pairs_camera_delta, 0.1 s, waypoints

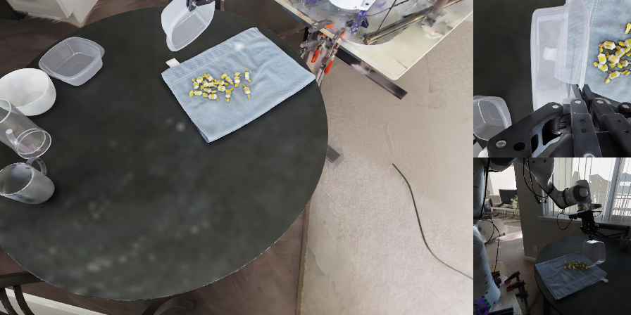R -115 -387 674, -27 21 94, 68 73 2, 6. Camera 695, 0 -45 -89

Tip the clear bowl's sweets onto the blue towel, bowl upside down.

position x=+8 y=+1 z=+1 rotation rx=+0.5 ry=-0.3 rz=-0.8 grip=-6
